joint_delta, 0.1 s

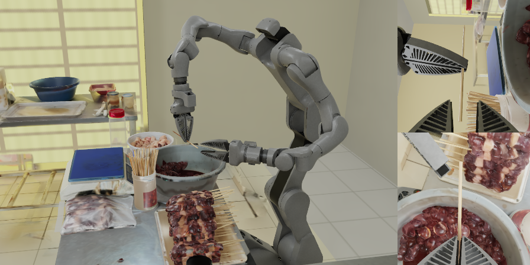R joints 62 -4 -112 -82 67 -52 47, 465 122 272, -3 18 -98, 99 15 0, 2. L joints 82 19 -34 -106 66 -66 8, 418 223 264, 76 -65 -1, -1 0 -100, 29. Camera 968 1692 905, -32 -88 -34, -94 34 0

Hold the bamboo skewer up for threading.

R501501497503497499502498 L499497501498499501502501
